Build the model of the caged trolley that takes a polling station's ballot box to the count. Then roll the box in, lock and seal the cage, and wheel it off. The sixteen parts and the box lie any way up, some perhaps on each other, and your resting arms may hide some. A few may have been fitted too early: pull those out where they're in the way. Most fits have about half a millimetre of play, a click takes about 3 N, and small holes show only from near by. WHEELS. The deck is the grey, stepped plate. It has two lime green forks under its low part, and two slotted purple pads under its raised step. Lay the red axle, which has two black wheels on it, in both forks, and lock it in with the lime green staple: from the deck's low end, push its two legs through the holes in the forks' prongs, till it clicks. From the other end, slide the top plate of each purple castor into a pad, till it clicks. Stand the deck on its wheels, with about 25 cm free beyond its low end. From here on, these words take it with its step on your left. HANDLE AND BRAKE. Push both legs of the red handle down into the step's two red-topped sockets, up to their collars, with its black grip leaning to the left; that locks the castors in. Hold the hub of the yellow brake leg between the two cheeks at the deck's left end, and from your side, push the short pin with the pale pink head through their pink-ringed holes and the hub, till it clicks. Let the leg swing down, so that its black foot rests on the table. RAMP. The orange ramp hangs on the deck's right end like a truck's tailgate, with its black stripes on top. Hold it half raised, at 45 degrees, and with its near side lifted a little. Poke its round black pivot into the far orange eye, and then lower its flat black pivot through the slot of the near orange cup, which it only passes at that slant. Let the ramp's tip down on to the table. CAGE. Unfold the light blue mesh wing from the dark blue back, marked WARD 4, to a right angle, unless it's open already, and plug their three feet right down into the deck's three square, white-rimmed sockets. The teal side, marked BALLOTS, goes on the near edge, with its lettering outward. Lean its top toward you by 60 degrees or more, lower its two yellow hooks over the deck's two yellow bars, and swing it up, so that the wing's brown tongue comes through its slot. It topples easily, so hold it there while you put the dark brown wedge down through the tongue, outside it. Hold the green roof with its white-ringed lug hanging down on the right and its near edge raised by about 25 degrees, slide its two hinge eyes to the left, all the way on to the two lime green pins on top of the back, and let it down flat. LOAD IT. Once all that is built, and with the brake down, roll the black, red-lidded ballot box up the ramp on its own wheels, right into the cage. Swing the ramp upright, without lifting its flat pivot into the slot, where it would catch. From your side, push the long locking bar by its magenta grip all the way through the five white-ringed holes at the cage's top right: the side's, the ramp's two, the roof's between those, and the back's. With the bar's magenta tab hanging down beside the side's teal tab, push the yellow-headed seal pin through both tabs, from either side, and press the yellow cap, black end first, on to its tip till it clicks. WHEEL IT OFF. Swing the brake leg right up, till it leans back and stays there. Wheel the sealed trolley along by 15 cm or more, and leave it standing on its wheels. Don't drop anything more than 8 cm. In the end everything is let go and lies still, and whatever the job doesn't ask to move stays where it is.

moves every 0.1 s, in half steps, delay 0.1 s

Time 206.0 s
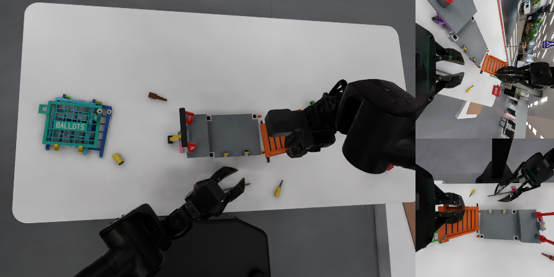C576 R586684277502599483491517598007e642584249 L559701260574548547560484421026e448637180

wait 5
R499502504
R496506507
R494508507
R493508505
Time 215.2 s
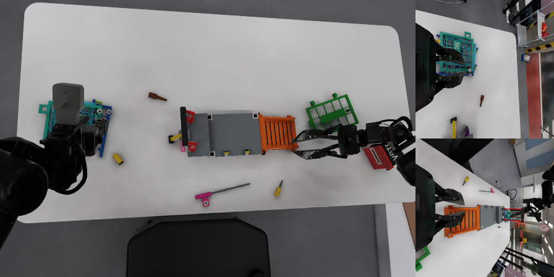C576 R597700282416553493491500600022e659614223 L461699294502587549600499496026e432616191

R509490504 L500510510
R511490505 L502514511500500498500
R511490505 L502512511
R509492504 L503506507
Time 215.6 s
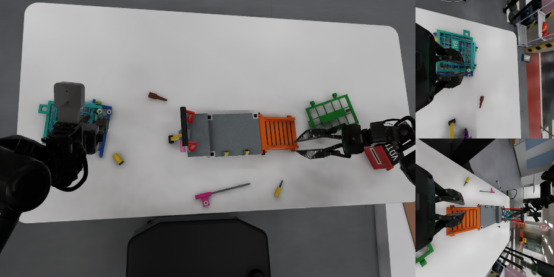C576 R598699282416553492491500600022e660614223 L461701295503587549600499496026e433617192

R505494505 L503506507
R503496505 L502508509
R503496503 L503506507500500498475
R503496503 L503502505502500498475
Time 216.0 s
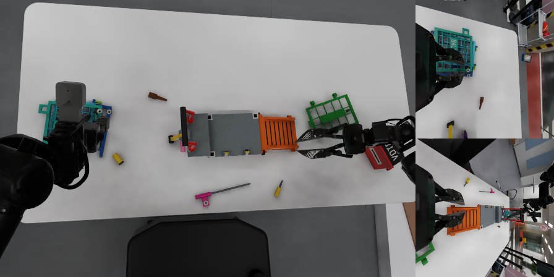C576 R599698282415553492491500600022e660613223 L461703296503587549600498496019e434619193

L499498504502500500482
hold
hold
hold
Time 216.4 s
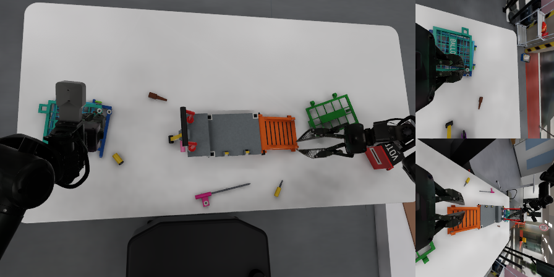C576 R599698282415553493491500600022e661613223 L461703297503587550600498496004e434618193

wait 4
L500490500
L500482498
L499472485
L496466472
L497480448500502502497
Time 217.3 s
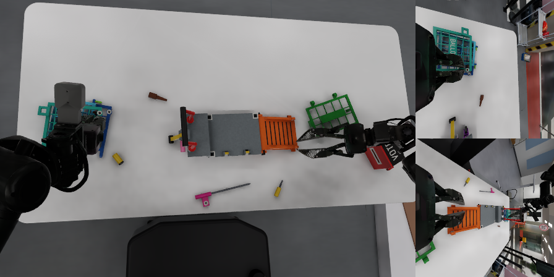C576 R599698282415553493491500600022e661613222 L461699294504587549600498496004e432616191

L498492434
L498500436
L498504434500502502497
L499504430
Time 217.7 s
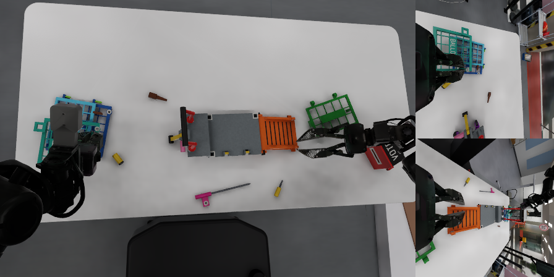C576 R599698282415553493491500600022e661613222 L461698281504587549600499495004e426605182

L500506424498504502497
L501508422
L502510427
L503512433496504501497e488412524
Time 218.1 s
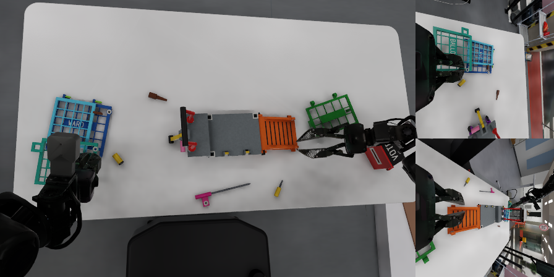C576 R599698282415553493491500600022e661613222 L461698269504587549600499494004e422593179

L504512454496504501497
L501514467
L502516474
L502518472
